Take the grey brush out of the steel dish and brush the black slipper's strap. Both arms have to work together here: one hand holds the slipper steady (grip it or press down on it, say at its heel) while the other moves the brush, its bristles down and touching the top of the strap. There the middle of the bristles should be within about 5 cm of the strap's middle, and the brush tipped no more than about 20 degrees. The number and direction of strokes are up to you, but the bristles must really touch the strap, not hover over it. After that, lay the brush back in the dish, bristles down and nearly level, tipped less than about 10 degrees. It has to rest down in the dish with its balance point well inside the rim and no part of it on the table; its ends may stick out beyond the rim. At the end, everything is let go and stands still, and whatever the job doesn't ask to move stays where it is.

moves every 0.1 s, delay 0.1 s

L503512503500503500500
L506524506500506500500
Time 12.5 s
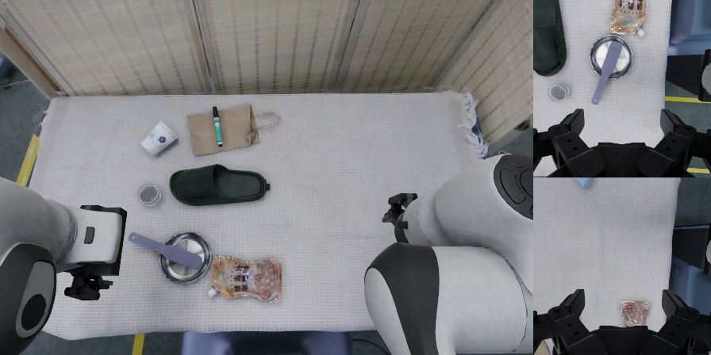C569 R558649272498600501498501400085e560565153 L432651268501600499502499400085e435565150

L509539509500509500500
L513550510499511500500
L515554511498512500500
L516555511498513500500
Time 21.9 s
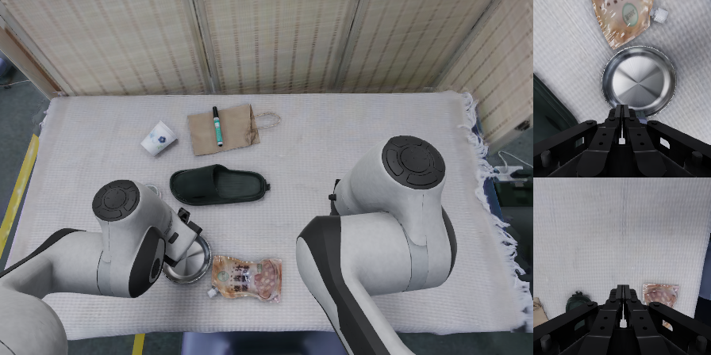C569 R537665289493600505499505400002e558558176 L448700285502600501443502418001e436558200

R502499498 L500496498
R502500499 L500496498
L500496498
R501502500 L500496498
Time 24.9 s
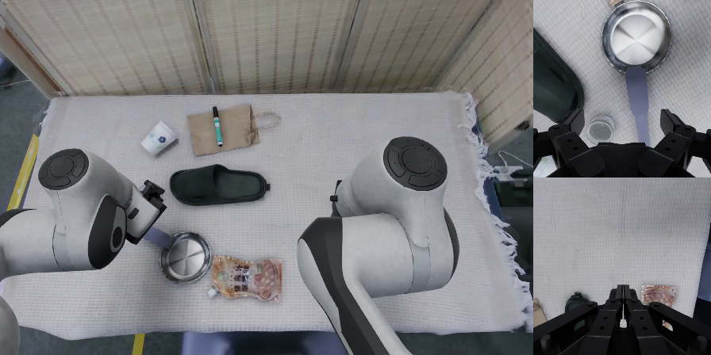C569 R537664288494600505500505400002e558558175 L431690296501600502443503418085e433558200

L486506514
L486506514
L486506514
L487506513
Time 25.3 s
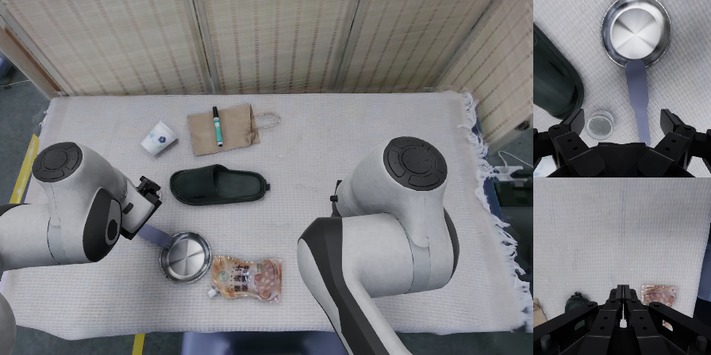C569 R537664288494600505500505400002e558558175 L428690298501600502442502418085e433559201

L489507511
L492507509
L494508508
L494508508
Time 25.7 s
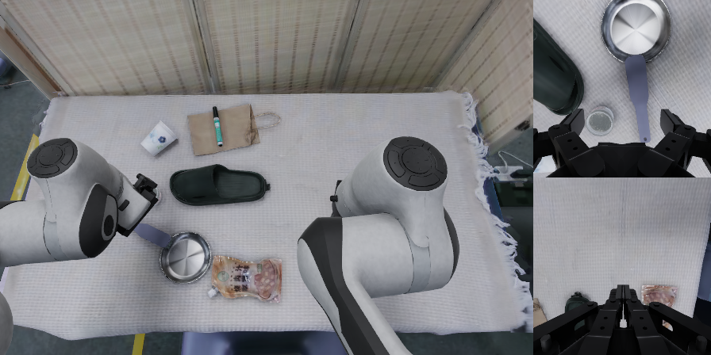C569 R537664288494600505500505400002e558558175 L427689299501600502442502418085e433559202

L495508507
L497506506
L500504503
L502500501
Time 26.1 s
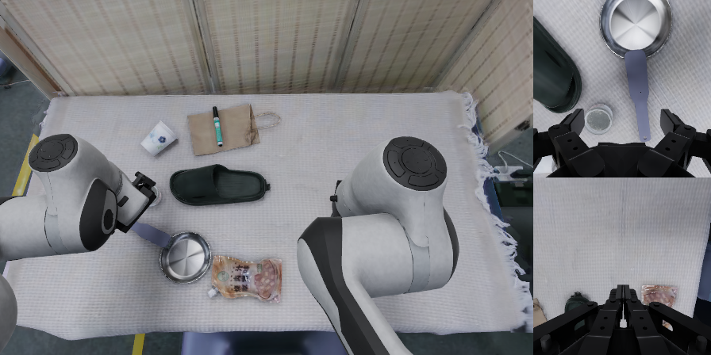C569 R537665288494600505500505400002e558558175 L425692300501600500443500418085e433560205

L502498499
L501496498
L500496498
L500497498
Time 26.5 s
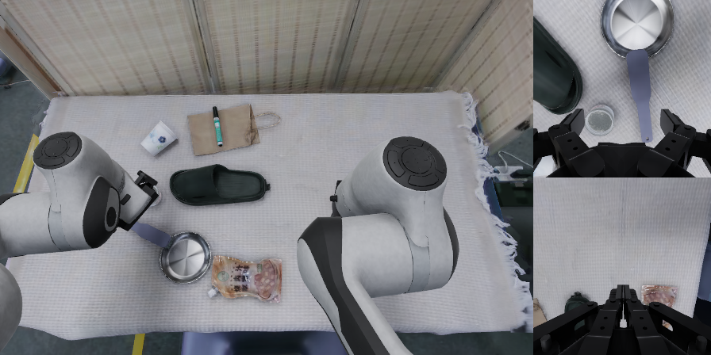C569 R537665288494600505500505400002e558558175 L425692301500600500442500418085e433560207

L500497498
L500497498
L500497498
L500497498
L500497497
L500498497
L500499497
L500501497
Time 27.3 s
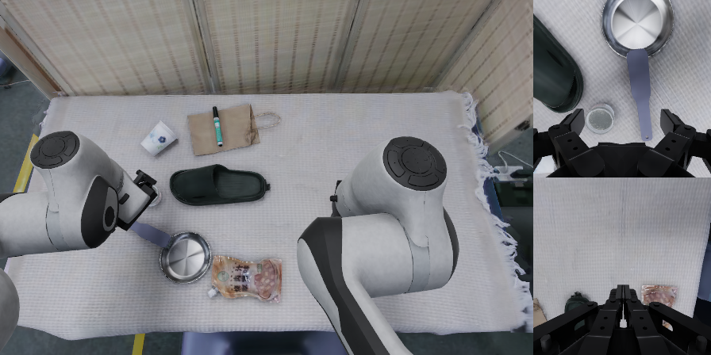C569 R537665288494600505500505400002e558558175 L425691301500600500442500418085e433560206

L500502497
L500502498
hold
hold
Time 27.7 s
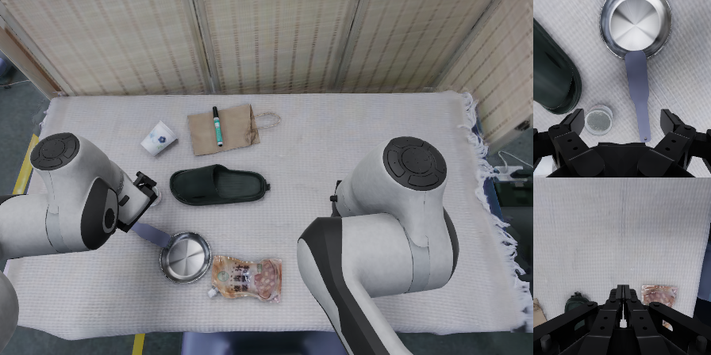C569 R537665288494600505500505400002e558558175 L425691300501600499442500418085e433560205

hold
L500500502
L501508496499497498485
L501516490498494495485
L502529483495490490487
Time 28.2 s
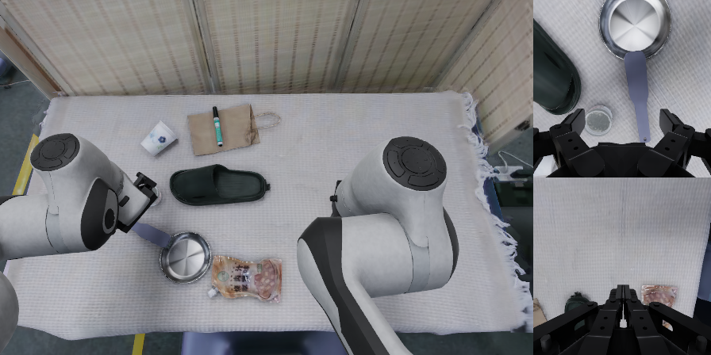C569 R537665288494600505500505400002e558558175 L425692299501600499443500418077e433560205

L503540479494487487500
L502538485494490488500
L500543491495492490500
L501543498497494492500
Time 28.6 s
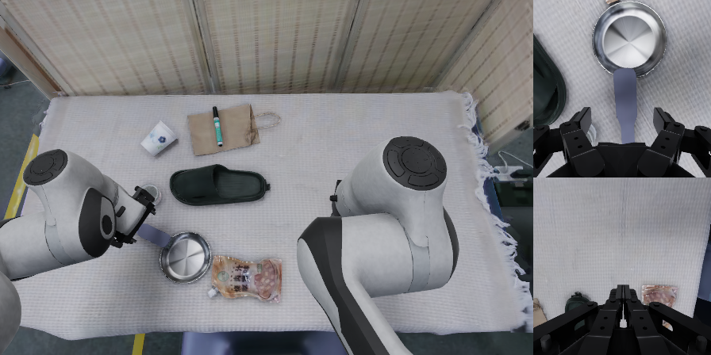C569 R537664288494600505500505400002e558558175 L426699292511599494452500412070e432560208

L501542502498495494500
L501536503498497495500
L501532505499499497500
L502527508
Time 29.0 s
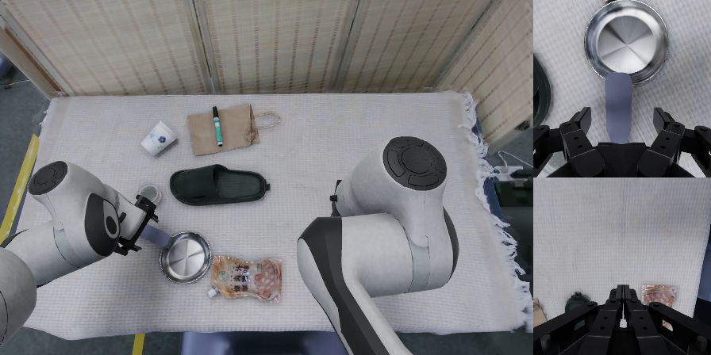C569 R537664288494600505500505400002e558558175 L426708289516598491457499410070e432562214

L502524510
L503523510
L503520511
L503519511
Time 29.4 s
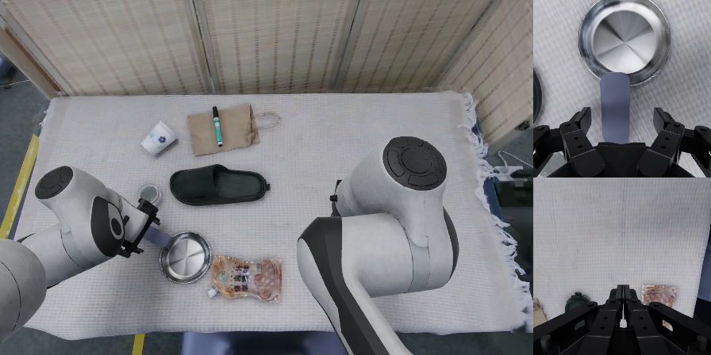C569 R537664288494600505500505400002e558558175 L426712289516598491457499410070e432564218

L502519511
L502519511
L502519511
L502518511
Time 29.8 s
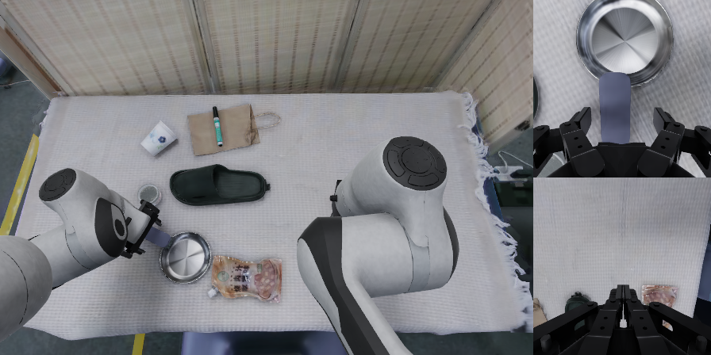C569 R537664288494600505500505400002e558558175 L426714289516598491457499410070e432565220

L502516511
L502514511
L502512511
L502511511
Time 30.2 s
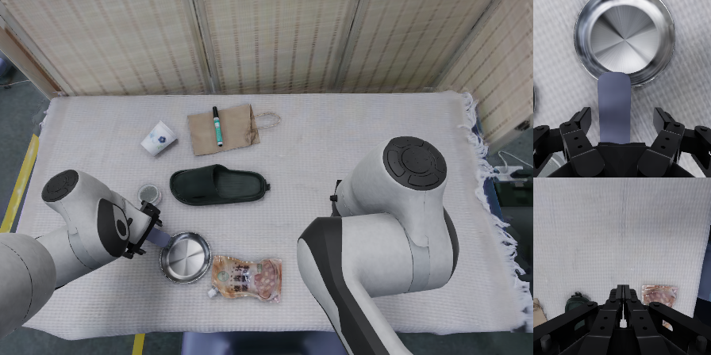C569 R537664288494600505500505400002e558558175 L426716289516598491457499410070e432566222

L501511510501499498460
L500509507500499499460
L500506504500500499460
L500502501500500500460
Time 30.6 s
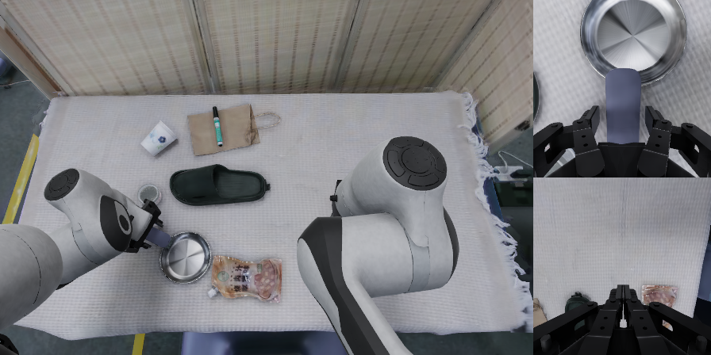C569 R537664288494600505500505400002e558558175 L426719291518598492457500410044e431567225

L500498500500500500464
L500498498500500500465
L500498498500500500465
L500498498500500500465
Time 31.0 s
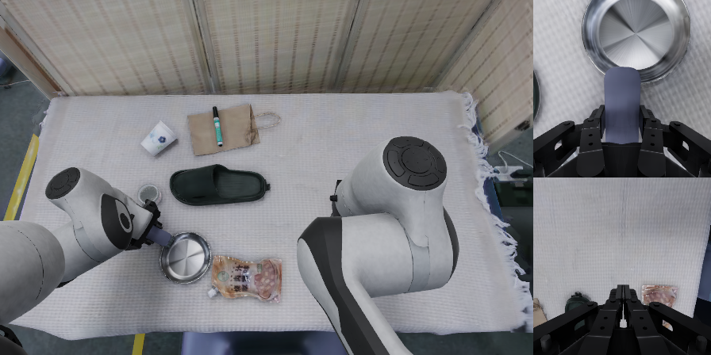C569 R537665288494600505500505400002e558558175 L426719292518598492457500410036e431568226

L500498498
L500498498
L500498498
L500498498
L500498498
L500498498
L500498498
L500498498
L500498498
L500498498
L500498498
L500498498
L500498498
L500498499
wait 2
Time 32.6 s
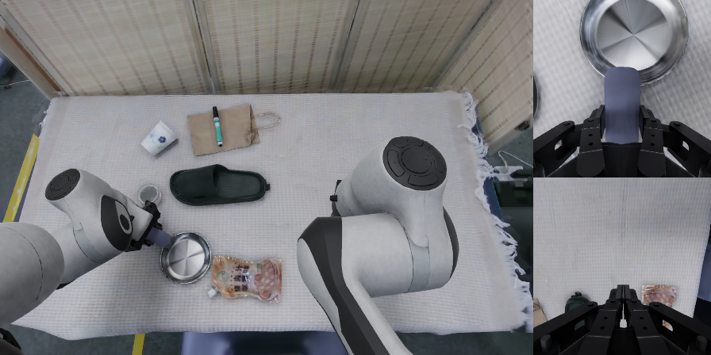C569 R537665288494600505500505400002e558558175 L426719291518598491457500410036e431568225

hold
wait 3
R492506506501500501499 L500489500
R483512512501500502499 L500478500
R473519520501501503499 L501464501501504500490
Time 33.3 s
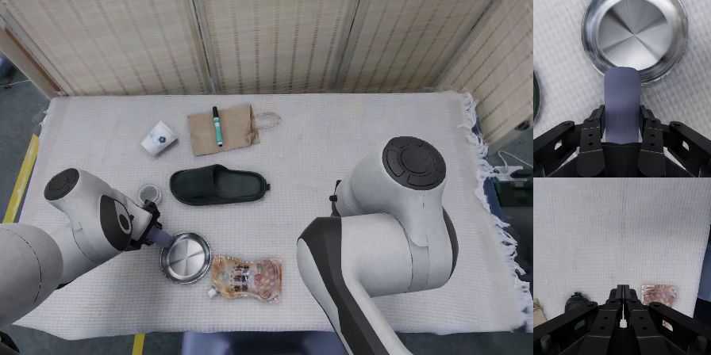C569 R537665288494600505500505400002e558558176 L426718292518598492457501410036e431567224

R465525526501501504499 L502454501502508500490
R462526528501502504499 L503451500502510500490
R459528529500503505499 L507453504503513500490
R458527529500503505499 L511457508503516500490
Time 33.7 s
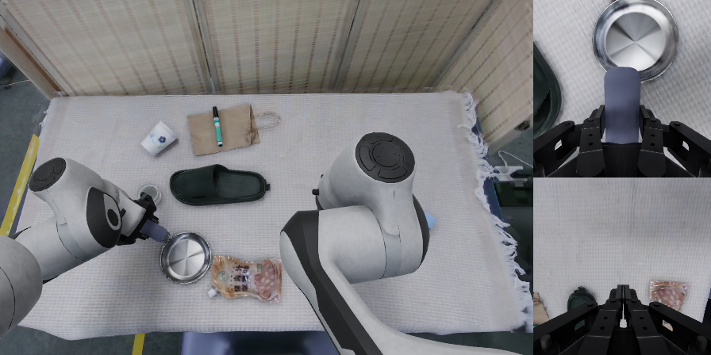C569 R530671294493600506502506400002e556557185 L427706294519598494451504413036e431563216

R461525528501503505499 L512464511504517500490
R461524529501503505499 L518472519504518500490
R460524529501503505499 L523478527504519501490
R462522527501504505499 L525483530503518501490
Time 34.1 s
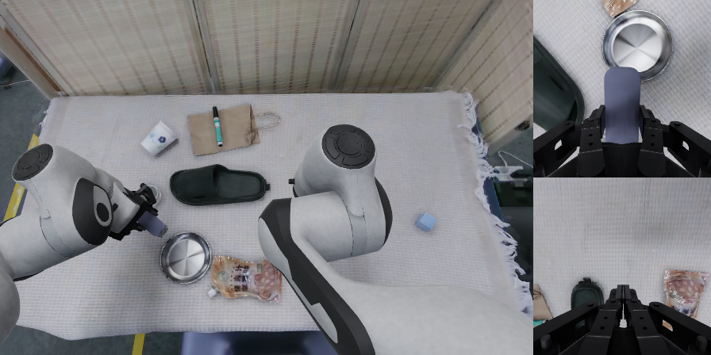C569 R520678301491599506502506400002e554558199 L430695297519598497438510422036e432560208

R461523528502504505499 L527490535503519501490
R460523528502504505499 L528496538503519501490
R462522527502503505499 L526502538502518502490
R462523527501503505499 L527508541502518502490
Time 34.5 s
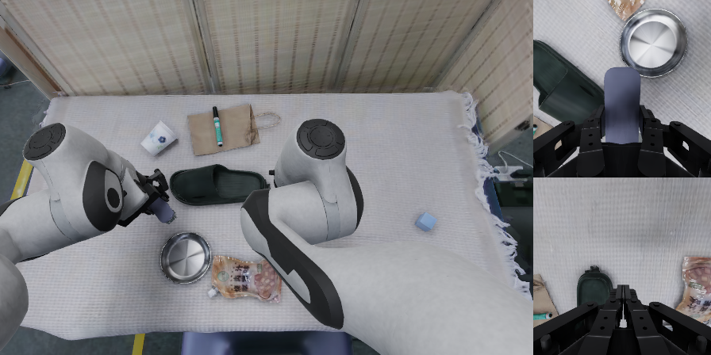C569 R510685308488599507501507400002e551561211 L438689305519598500426514434036e434560208

R462523529501503504499 L527512543502519502490
R464522528502503504499 L526513543501519502490
R464522529502503504499 L526514543502518502490
R467520527502503503499 L524515541502517502490
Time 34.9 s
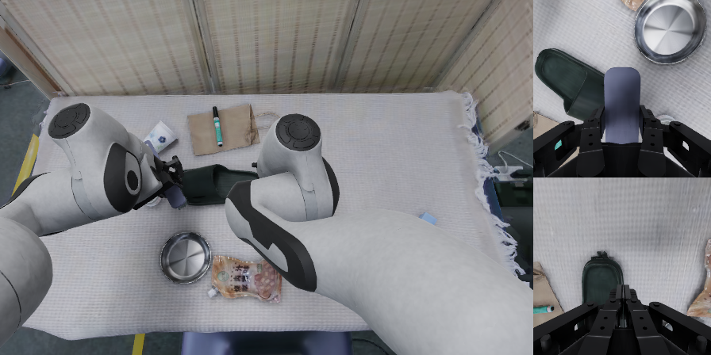C569 R500692315485599507500507400002e548565222 L445688315519598501416517449036e435563214

R471518524502503503499 L522515537501515502490
R475514521502503502499 L518514532501513502490
R481509517502503501499 L514513526500510502490
R485506514502503501499 L510515521500508502490
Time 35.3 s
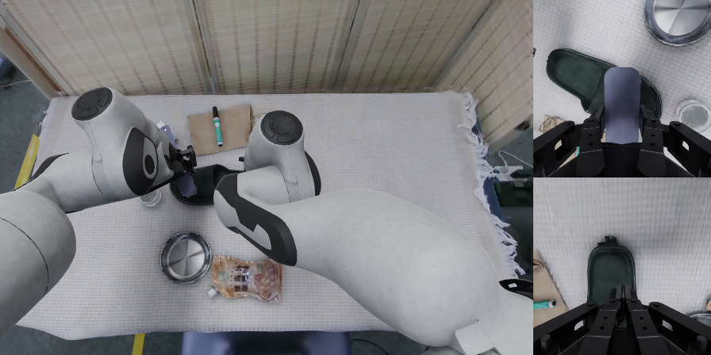C569 R492698321482598506499506400002e545570230 L451690323519598502410518461036e436565221

R487504513503502500499 L508516517500507502490
R489503512503502500499 L507516515500507502490
R490503511503502500499 L507516514500506502490
R490503510503502500499 L507516515500506502490
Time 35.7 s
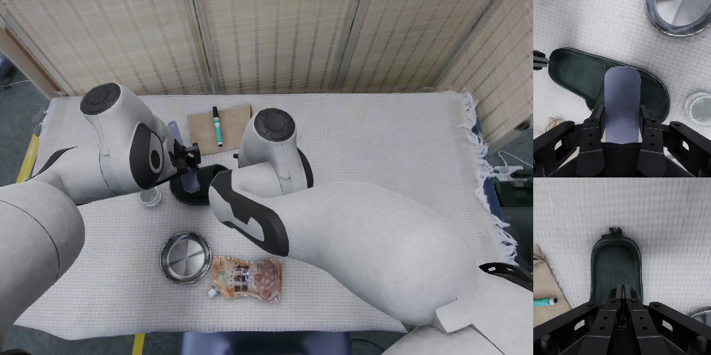C569 R489700323481598506499506400002e544573233 L452691326519598502408518466036e437567224

R491504510503502500499 L507516515501505502490
R491504510503502500499 L507517515501505502490
R493503509503502500499 L506516514501505502490
R494501508503502499499 L505514513501504502490
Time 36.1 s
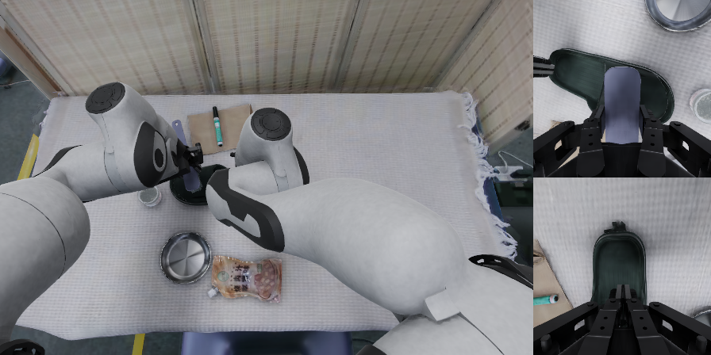C569 R487702325480598507499506400002e543574235 L454693327519598501406518470036e437568226

R496499506503502499499 L504512512501503502490
R497498505503502499499 L503511512501502502490
R498497504503502499499 L503510511
R499497504503502499499 L503510511
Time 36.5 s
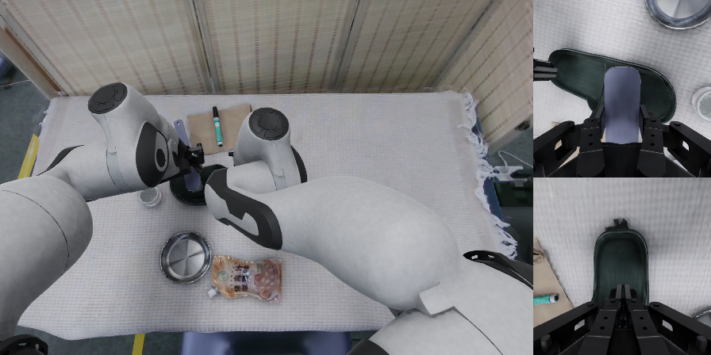C569 R486702325480598507498507400002e543575236 L454693327519598502406518472036e437569227

R499498503 L504510510
R501499502 L503508508
R502499501 L502505505
R503499500 L500501502
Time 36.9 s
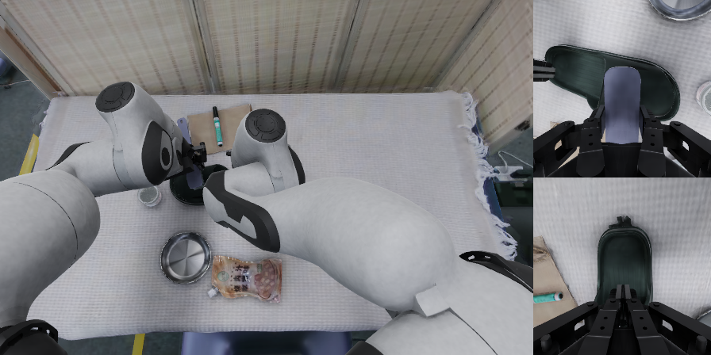C569 R485702326480598509497509400002e542575236 L455696330517598502405517474036e437570229

R502499500 L499498499
L499496498
L499496497
L499497497
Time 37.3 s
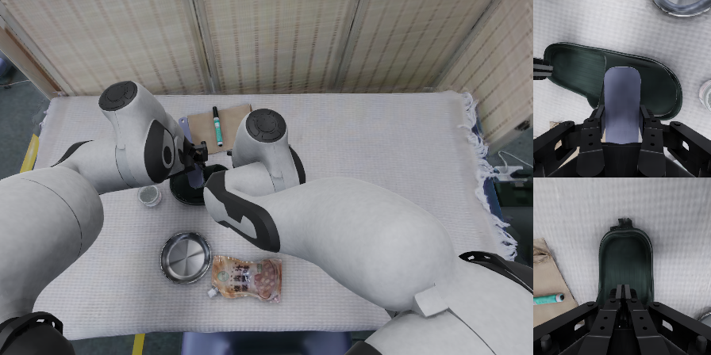C569 R486702327481598510497509400002e542575236 L455697331517598502405517474036e437571231

L499497497
L499497497
L499497497
L499497497
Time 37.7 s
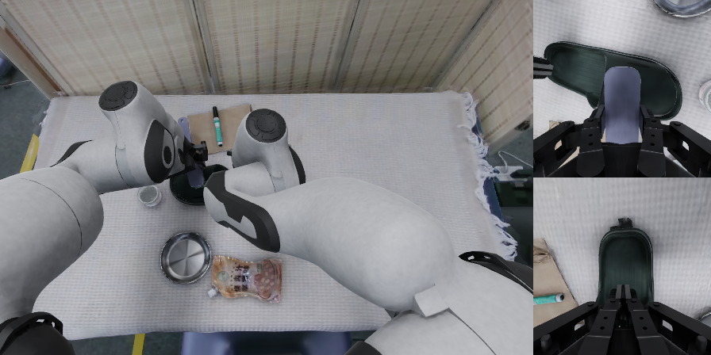C569 R486702327481598510497509400002e542575236 L455697331517599502405517473036e437571231

L499498496
L499499496
L499500496
L499500496
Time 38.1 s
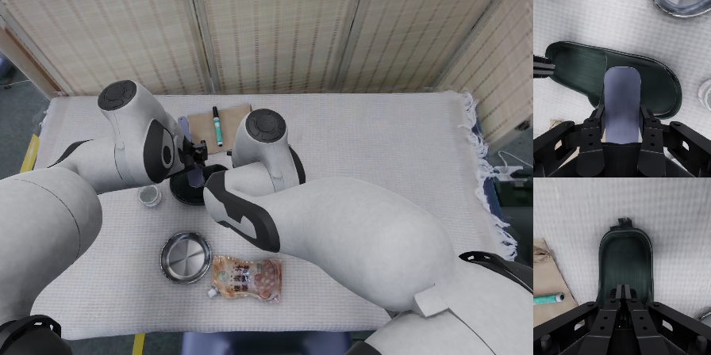C569 R486702327481598510497509400002e542575236 L455696331517598502405517473036e437571230

L499500497
hold
hold
hold
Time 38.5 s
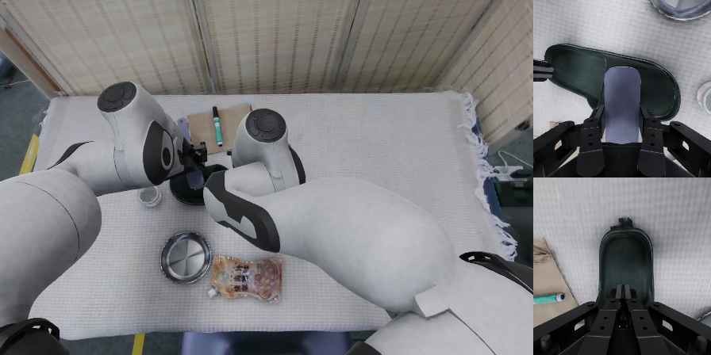C569 R486702327481598510497509400002e542575236 L455696330517599502405517473036e437570230

R501500498
R501501498
R501512500 L500503502
R502523502 L500505503
R502537504 L500507503
R501550507 L501509504
R501546509 L501509504
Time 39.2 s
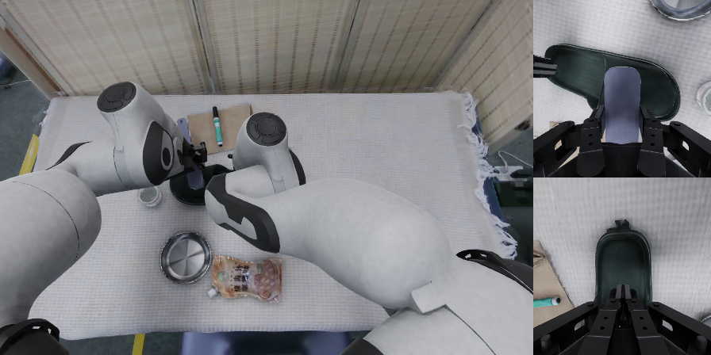C569 R486705326481598509497509400002e542576237 L455696330517599502405517473036e437570230

R500543509 L501511505
R499536510 L501513507
R498528511 L501515508
R498524511 L502517509
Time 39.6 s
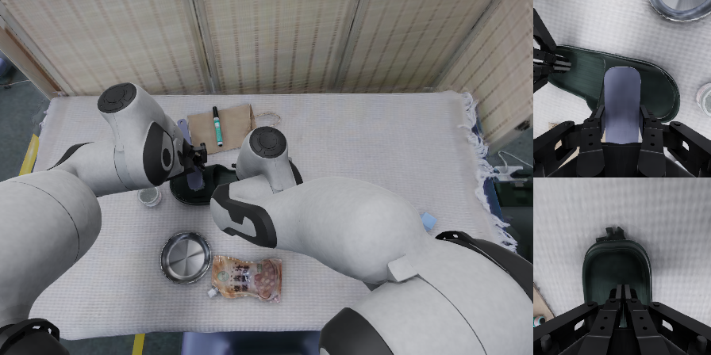C569 R487716325481598509496508400002e540581242 L455697329517599501405517473036e437570230

R499523509 L502518509
R500524507 L502519509
R499520507 L502521509
R499516507 L502523509
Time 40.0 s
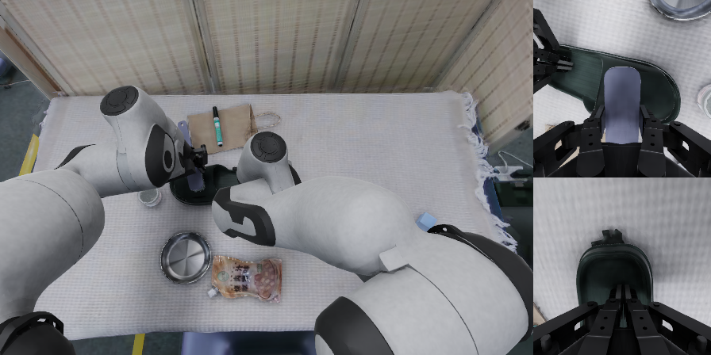C569 R487721325481598509496508400002e540583244 L454699329517599501405516472036e437571231

R499514507 L496522509
R499513507 L489519508
R499513507 L477517507
R499513507 L467516506
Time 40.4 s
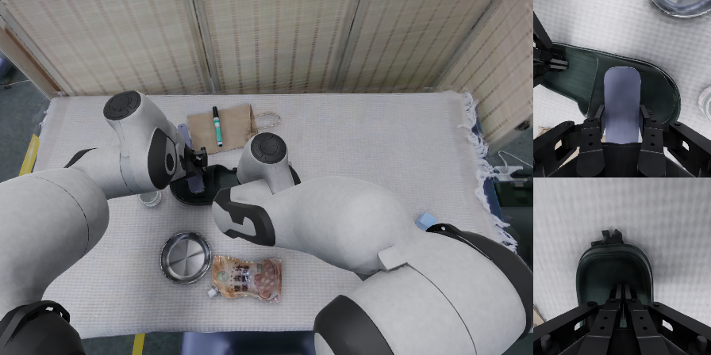C569 R487721325481598509496508400002e540584245 L453703329516599501405516472036e437572233

R499513507 L465515505
R499512507 L468515505
R499512506 L490511506
R500512505 L510508507
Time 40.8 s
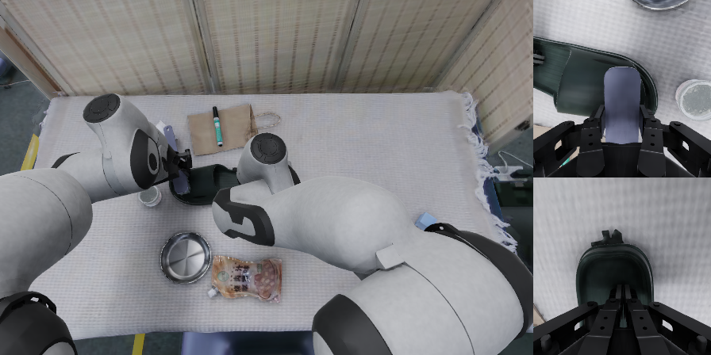C569 R487721325481598510496509400002e539584245 L443704329516599501406515471036e435573234

R500512505 L531504509
R500512505 L544501510
R500512505 L546500511
R500512505 L543499511
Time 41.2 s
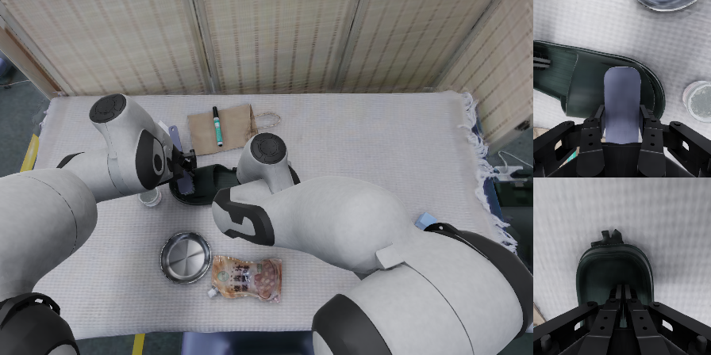C569 R487721325481598510496509401002e539584245 L448704329516599501405516473036e435573234

R500512504 L521502509
R500512504 L500506507
R500512504 L477511505
R500512504 L463514504
